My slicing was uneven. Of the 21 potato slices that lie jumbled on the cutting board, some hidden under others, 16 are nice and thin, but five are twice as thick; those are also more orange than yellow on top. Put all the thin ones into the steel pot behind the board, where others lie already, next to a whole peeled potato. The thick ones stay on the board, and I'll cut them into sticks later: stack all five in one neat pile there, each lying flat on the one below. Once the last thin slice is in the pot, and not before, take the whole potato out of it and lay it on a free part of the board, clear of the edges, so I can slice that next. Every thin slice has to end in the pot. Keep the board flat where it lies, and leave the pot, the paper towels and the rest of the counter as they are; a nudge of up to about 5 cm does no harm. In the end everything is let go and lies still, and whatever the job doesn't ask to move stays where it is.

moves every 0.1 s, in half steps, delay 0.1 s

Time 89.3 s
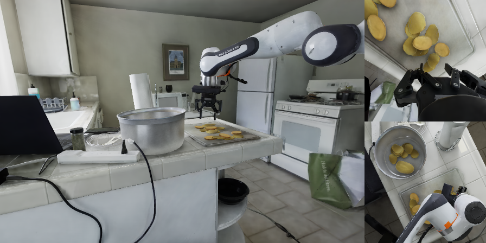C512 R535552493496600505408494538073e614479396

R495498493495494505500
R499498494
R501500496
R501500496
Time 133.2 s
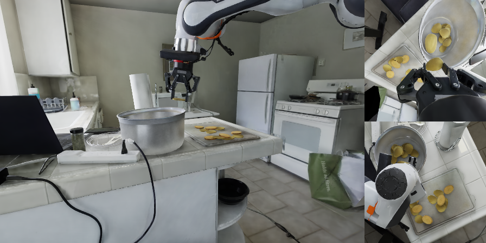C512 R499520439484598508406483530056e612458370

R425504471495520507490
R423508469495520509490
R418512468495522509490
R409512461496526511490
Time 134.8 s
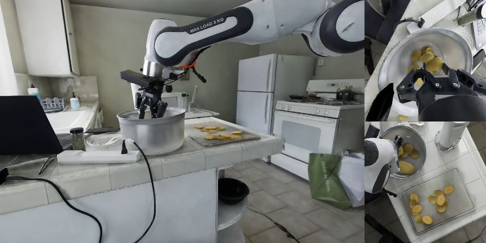C512 R468540422474596511421473555056e596475367

R489546496496508503490
R491540495496506501490
R493534495496506501490
R491530495498506500490
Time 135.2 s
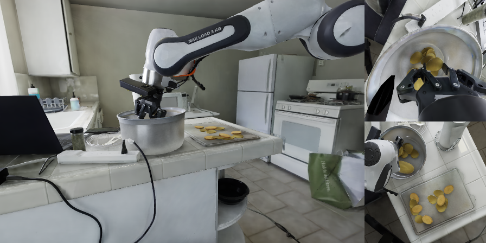C512 R468546421474596511422473556056e595477367

R491528495498506502490
R491526497498506502490
R493526497498508500490
R493526497496508501490
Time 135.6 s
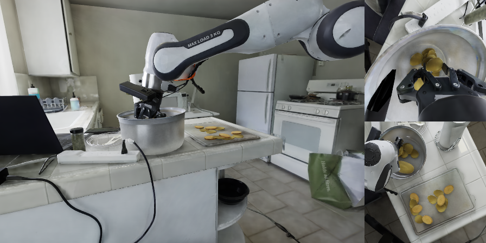C512 R467549421474596511422472556056e595478367

R494522499496508501490
R492518499498506500514
R492514499498506502512
R492512499498506502512
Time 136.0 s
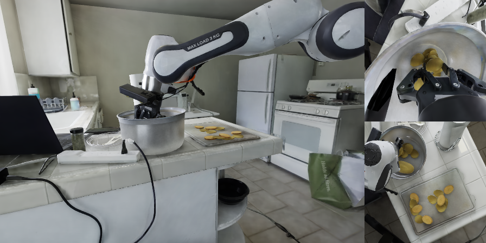C512 R467551420474596511422473556061e594478367

R494510499498506502500
R496510499498506500500
R496510499498506500500
R496508501
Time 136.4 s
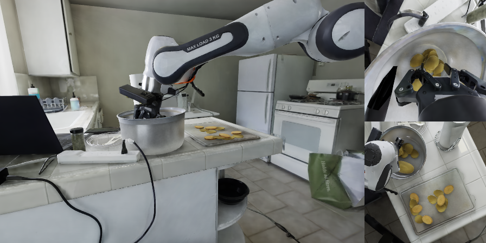C512 R467551420474596511423473557068e594478367

R496504501
R496500503
R496496503
R496496503
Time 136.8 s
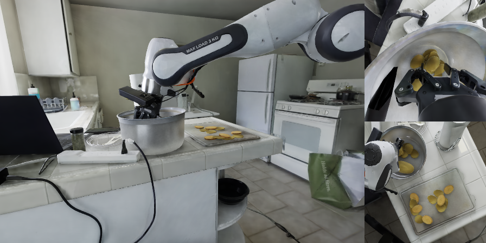C512 R467553420474596511423473558068e594479367

R496496501
R496498501
hold
hold
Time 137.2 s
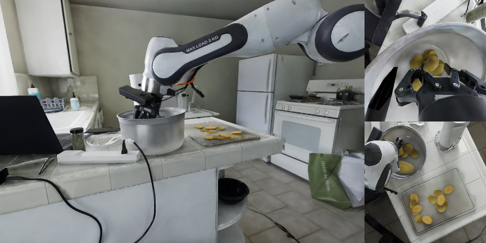C512 R466552420474596511424472558068e594479367

hold
hold
hold
R504498499
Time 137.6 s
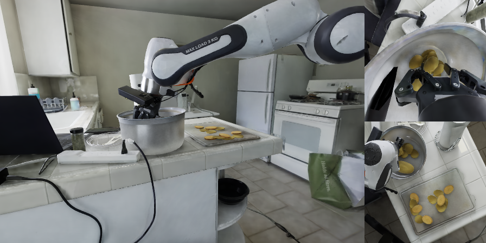C512 R466552420473596511424472558068e593480367

R504498499
R504498499
hold
hold
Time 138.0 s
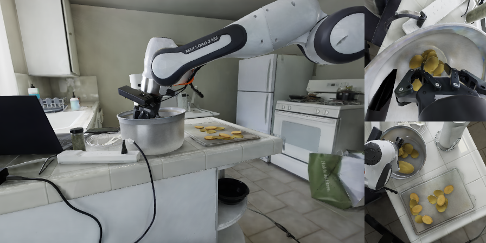C512 R466552420474596511424473558068e593480367

R514456510
R523414519
R535376531503484495500
R544354538505470493500
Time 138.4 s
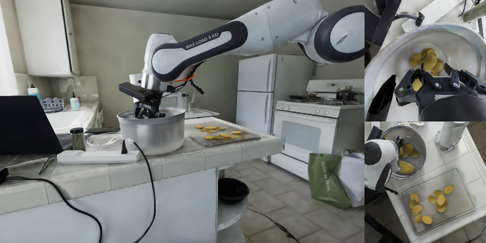C512 R467544422474596511423473558068e595478368

R559362554511456490490
R569380569513450490490
R572424574511452490490
R572456574511456490500
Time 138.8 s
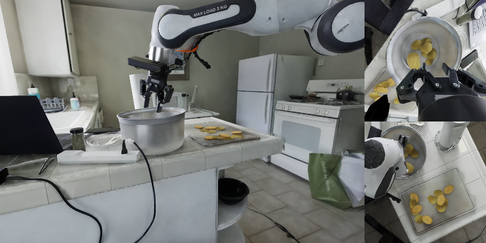C512 R475526430476597511413474542058e598474370

R567478571508458489500
R547492546507470491500
R549498543507470491500
R551498547507468491500
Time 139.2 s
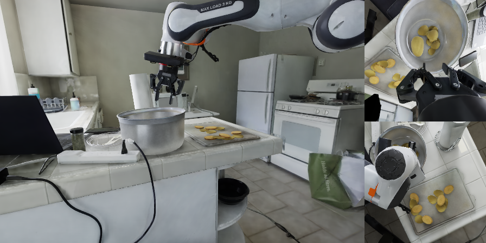C512 R485522442479597510406477525058e602472375

R563498557508464489500
R553496545507472491500
R558500548506472489500
R560506550506468489500
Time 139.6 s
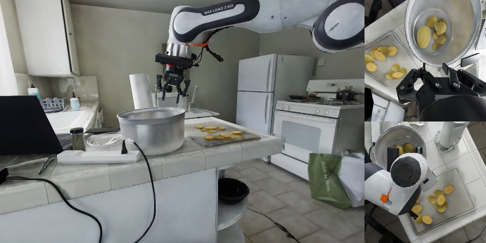C512 R492522450481598509403480512058e604472378

R567512559508464487500
R553510545506472489500
R553520545504472489500
R553530547504468487500
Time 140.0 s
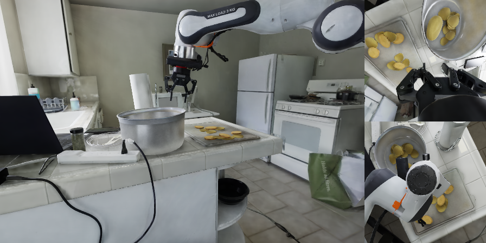C512 R499523457484598508401484500058e606472381

R559540554506464487500
R560554562506462487500
R560562562504460487500
R557566560504460487500
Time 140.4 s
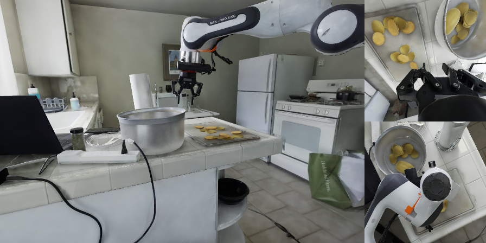C512 R508529466488599507402490483058e608473385

R553568557504460487500
R551570555506460489500
R546566552507462491500
R532550540505470493500
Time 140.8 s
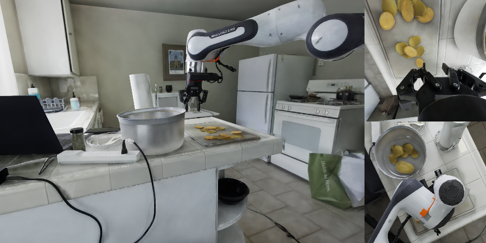C512 R516539475493600505406495466058e609476389

R527542534505472495500
R523536531505474495500
R521532531507474495500
R519530530508478497500
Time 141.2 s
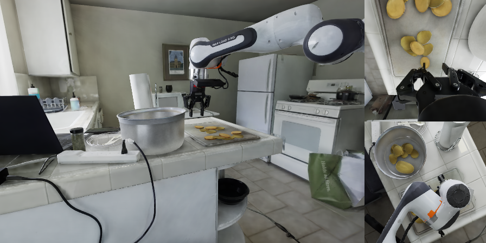C512 R520545479495600504409497458058e610478392

R514526526506482497500
R511524523506486499500
R511520521506486499500
R509518521506488499500
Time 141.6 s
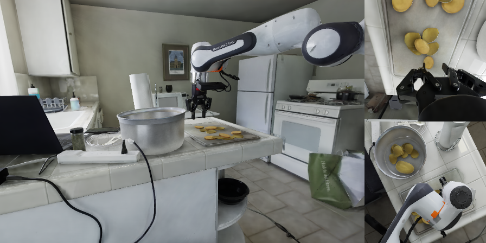C512 R522548482496600505412499453058e610480393

R508516515506488499500
R508516515504490499500
R509516517504492499500
R508514515504492499500
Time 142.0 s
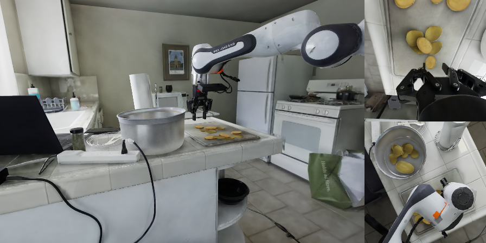C512 R524550483496600505413499451058e610480394

R504510514506492499500
R501508510506492499500
R499506508506492501500
R499504508506492501500
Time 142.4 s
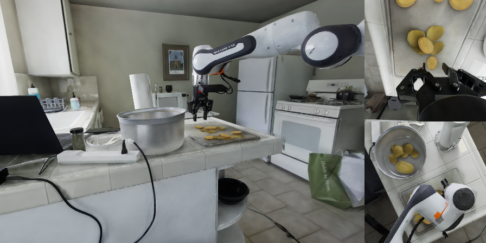C512 R524551484496600504413499451058e610481394

R501506508506492499500
R503506504504494499500
R504502501
R504498499
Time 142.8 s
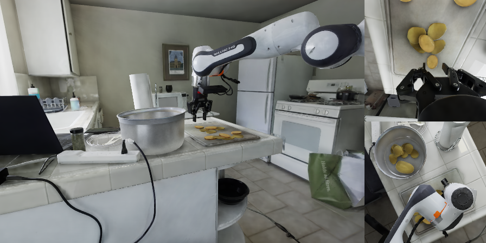C512 R524552485496600507414500449058e611481394

R506496497
R506492497
R503494495
R502496498
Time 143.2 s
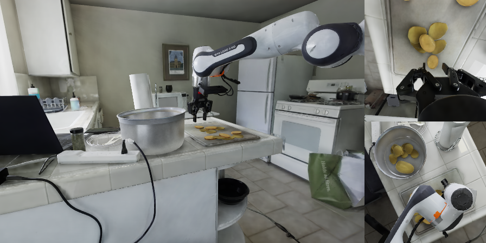C512 R524552485496600507414500448058e611480394

hold
hold
hold
hold
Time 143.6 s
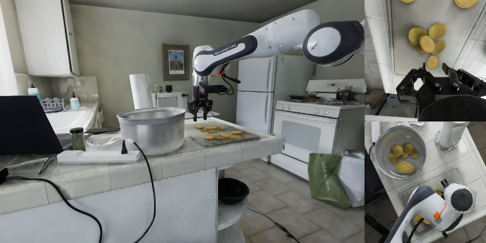C512 R525551485496600507414500448058e611479394

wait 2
R496516503500498500500
R494532503
R493540505
R491546507
R491540507
R491534507
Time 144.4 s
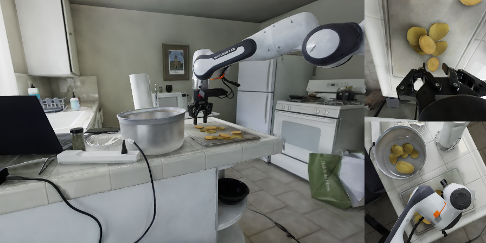C512 R524557485496600506415500448058e611481394

R493526507
R493522507
R495518507
R495516507
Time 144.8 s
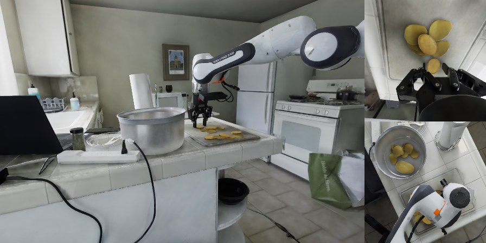C512 R524560485496600506415500448058e610482395

R495514505
R497514505
R497512505500498500494
R499512504500498500494
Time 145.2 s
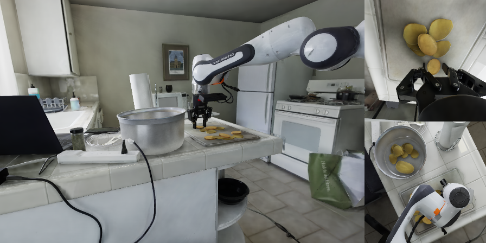C512 R524561485496600507415500448058e610482395

R498512502500498500489
R503514504500498500494
R503514504500498500489
R506516501500500498494
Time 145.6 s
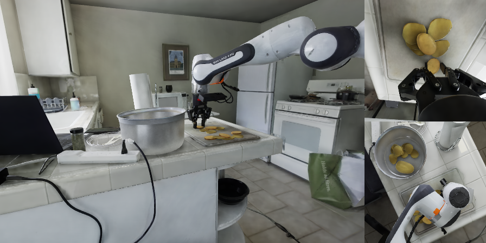C512 R523560485496600507415500447047e610482395

R506516501500500498486
R506516501500500498491
R506516501500500498491
R506516501500500498491
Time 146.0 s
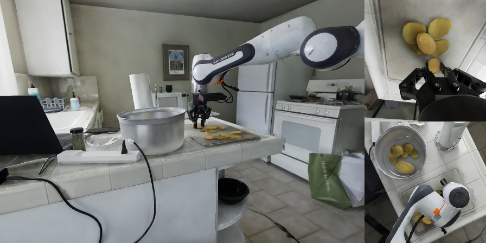C512 R523560485495600507415500447042e610482395

R506516501
R506516501
R508516501
R506516501
R506516501
R506508501
R505500503
R504482501
R504464501
R504454501
R504448499
R504454497
R504462497
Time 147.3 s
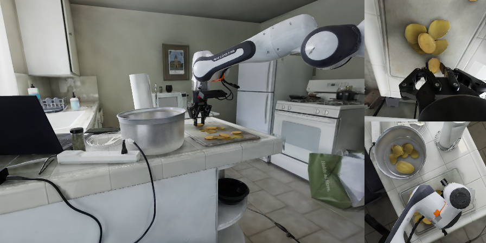C512 R523555485495600507415500447042e611481394

R504474497
R502482498
R502488500
R502488500
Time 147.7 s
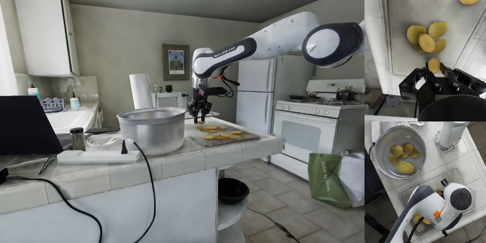C512 R524553485495600507415500447042e611480394

R502488500
R502488500
R500490500
R498494502
hold
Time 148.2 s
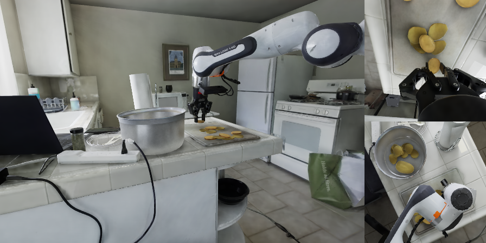C512 R524552485496600507415500447042e611480394

R496502503
R496506503
R496506503
R498506502
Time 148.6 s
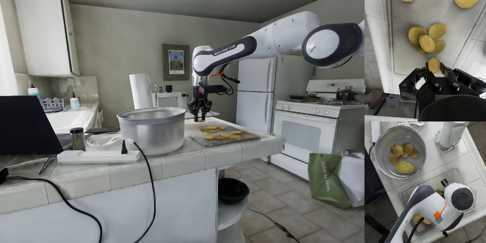C512 R524552485496600506415500447042e611481394

hold
hold
hold
hold
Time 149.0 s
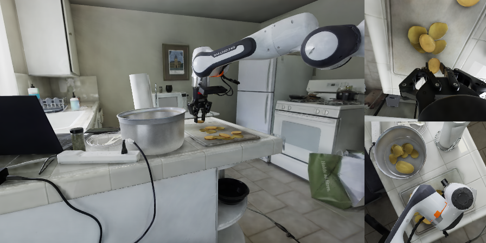C512 R524552485496600507415501447042e611481395

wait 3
R524500515
R551502531
R562502537
R575504541496502503490
R579504539495502505490
